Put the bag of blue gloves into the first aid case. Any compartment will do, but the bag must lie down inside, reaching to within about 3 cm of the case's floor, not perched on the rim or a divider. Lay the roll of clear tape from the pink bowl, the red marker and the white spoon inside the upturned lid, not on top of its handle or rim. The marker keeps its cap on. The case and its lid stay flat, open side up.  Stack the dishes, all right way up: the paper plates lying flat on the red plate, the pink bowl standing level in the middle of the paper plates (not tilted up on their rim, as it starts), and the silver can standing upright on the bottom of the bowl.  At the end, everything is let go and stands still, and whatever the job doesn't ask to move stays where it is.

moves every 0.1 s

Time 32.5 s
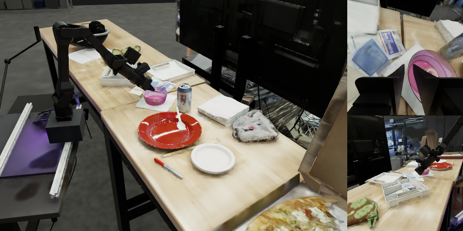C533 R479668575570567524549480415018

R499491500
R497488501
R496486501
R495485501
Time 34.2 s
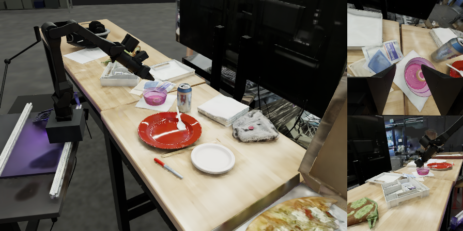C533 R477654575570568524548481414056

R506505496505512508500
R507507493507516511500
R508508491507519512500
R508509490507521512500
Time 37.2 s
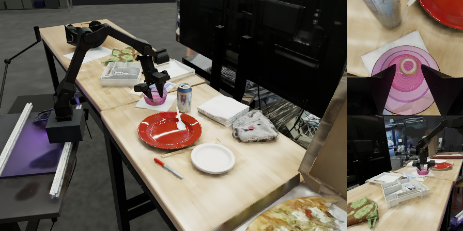C533 R485673556530593478434503425056

R500509500
R500505500
R499502501500500500494
R499500501500500500494
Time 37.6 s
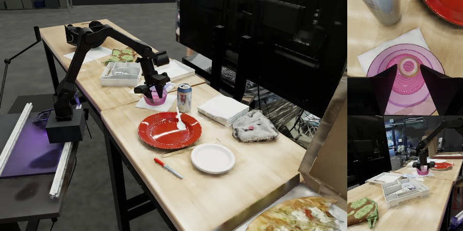C533 R484675556529593478434503425049

R500500500501500500488
R501500500501500499488
R500500500500500500488
R499500500500500500488
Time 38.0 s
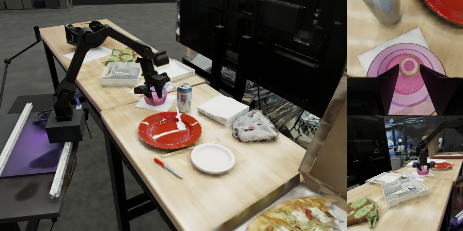C533 R484675556530593479434504425041

R501499500500500500488
R500500500500500500488
R501500501500500500494
R500500500500500500494
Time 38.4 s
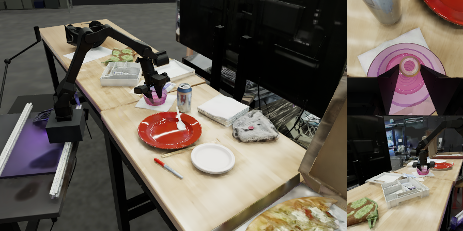C533 R484675556530593479434504425040

R500494499500500500494
R499488499500500500504
R500484500
R500484501
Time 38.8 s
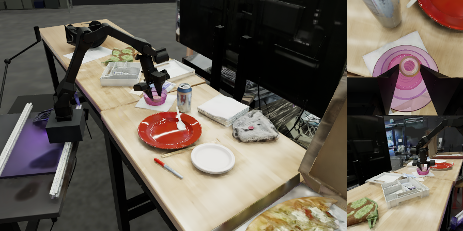C533 R484671556530593479434504425041

R500485501
R500485500
R500486500
R500486500
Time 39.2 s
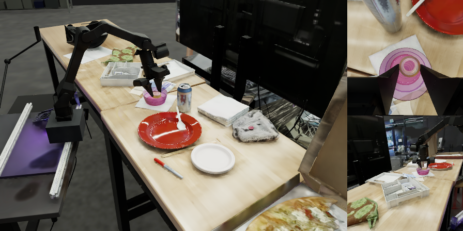C533 R484665556530593479434504425041

R500485501
R501484500
R500485500
R500485500
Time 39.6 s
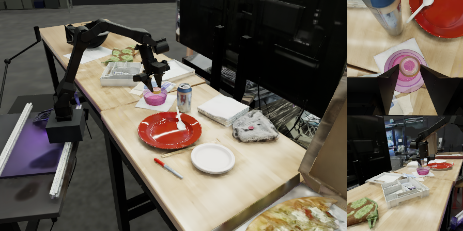C533 R484660556530593479434504425041

R500485500
R500486500
R500493500
R500497500
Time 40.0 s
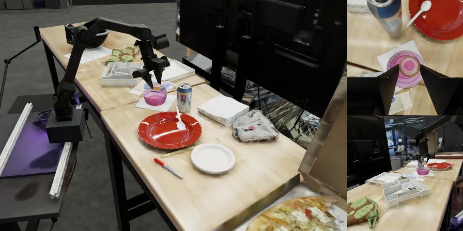C533 R484655556530593479434504425041

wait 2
R501500504500498500500
R504501513500493500500
R507502526501486501500
R509503539501478501500
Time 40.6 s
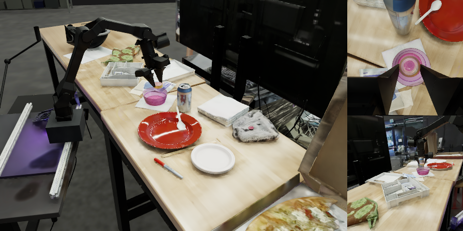C533 R487656563532593483445504417041

R510503550502472501500
R509505559501468500500
R507505567501465499500
R502506572501462499500
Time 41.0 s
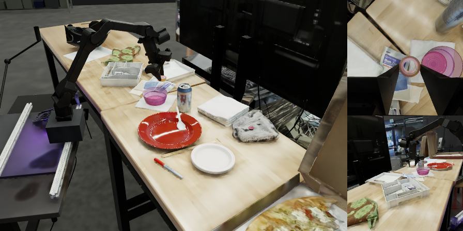C533 R490658587535594501487505401041

R498506573501460498500
R493506573501461496500
R488506571501462495500
R485506565501465495500
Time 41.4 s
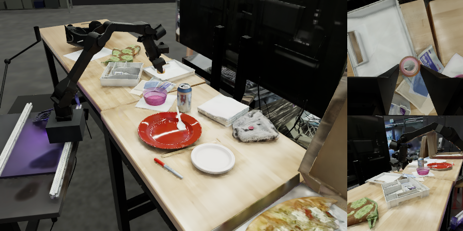C533 R487661616533592521541506409041

R484505557500469496500
R485504546500474496500
R487503534501481496500
R492503521501489498500
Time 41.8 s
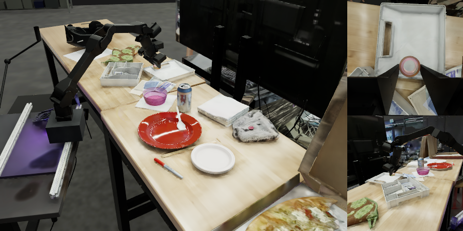C533 R481663634528590532568504427041

R498502508500496499500
hold
hold
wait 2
R501506502
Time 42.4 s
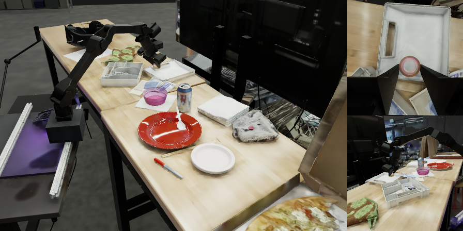C533 R481663635528590532569504428041

R502511504
R502514504
R503514504
R503515504
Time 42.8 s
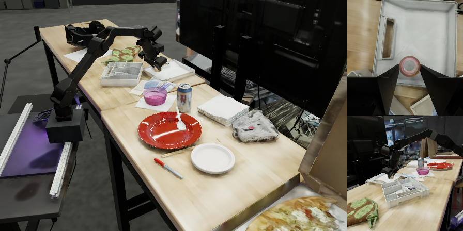C533 R482668636528590532569504428041

R502513504
R501513502
R500512501
R500509500
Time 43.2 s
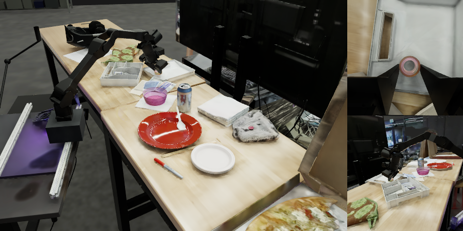C533 R482673637528590532569504428041

R500505500
R500503500
R500502500501500500514
R500501500501500500513
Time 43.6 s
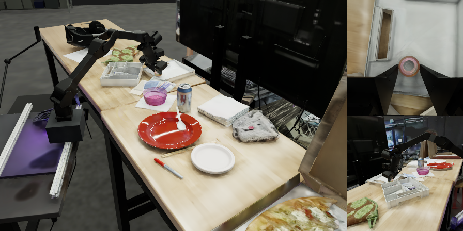C533 R482674637528590533569504428050

R499500500500500500508
hold
hold
hold
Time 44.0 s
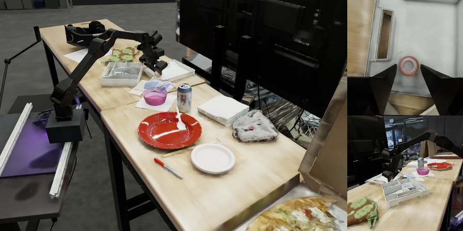C533 R482674637528590533569504428052

hold
R499495500
R498493498
R497487498
R496487497
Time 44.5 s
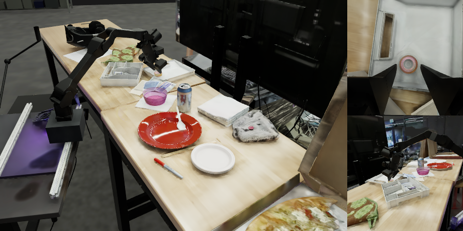C533 R481671636528590533570504428052

R496486496
R496489496
R498490498500500500531
R500491499500500500531
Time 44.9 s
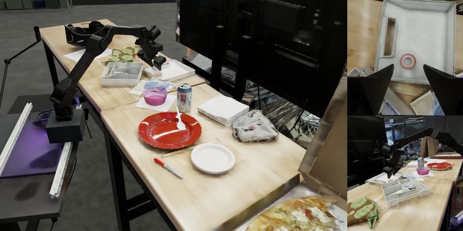C533 R480666635528590533570504428076

R500494499500500500518
R499498500
hold
hold
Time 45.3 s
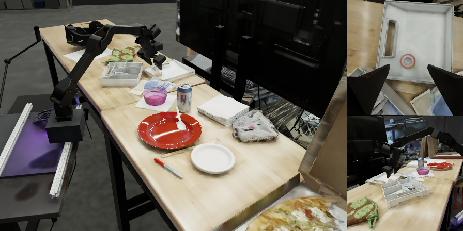C533 R480665635528590533570504428084

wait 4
R500501498499499500500
R501500491497496500500
R502501482495492501500
R502501474493489501500
R501502468491486501500
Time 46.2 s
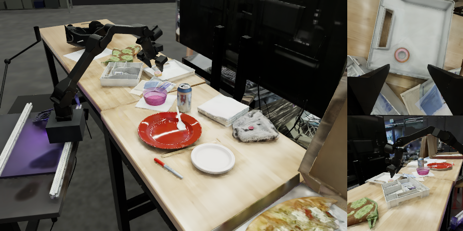C533 R481665629524592530576501435084

R499502463490483502500
R498502459490481503500
R495501457491480504500
R493501458492480504500
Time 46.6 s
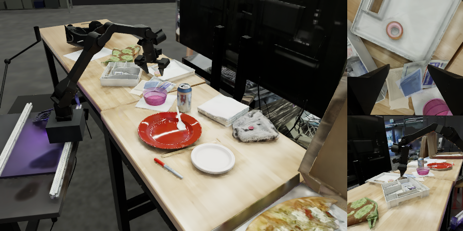C533 R479666612512597522592498460084

R491502460493480504500
R490501463495481505500
R490500467496483505500
R491499473497486504500
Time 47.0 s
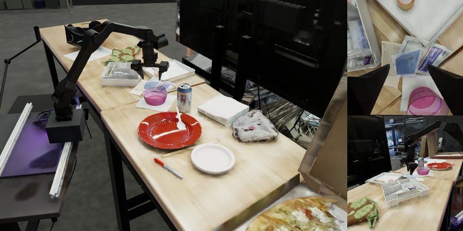C533 R475666598500599517599503484084

R493499480498490503500
R495500489499494502500
R498500496
hold
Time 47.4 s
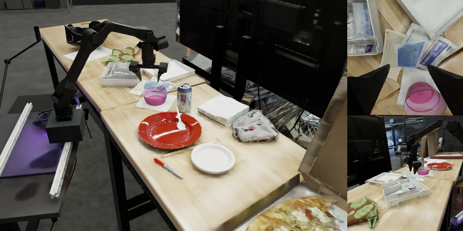C533 R473666594496599516600505492084

hold
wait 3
R501506500
R501511502499501500500
R500515503
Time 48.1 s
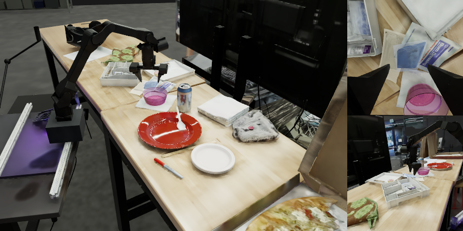C533 R473668594497599515599505491084

R500515503498501500500
R500511502
R501510501
R501511501
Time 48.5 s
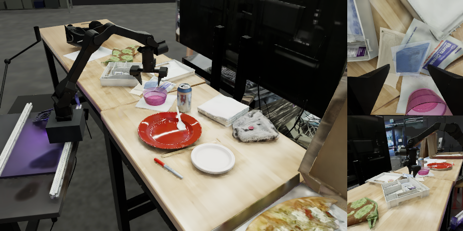C533 R474673595497599514599504490084

R500510500
R500506501
R499503501500500501495
R500501500500500501495
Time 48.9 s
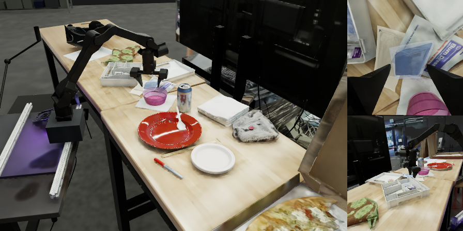C533 R474675595497599514599505490079

R500501500499500500492
R499501500499500500492
R500501500500500500492
R499501500500500501492
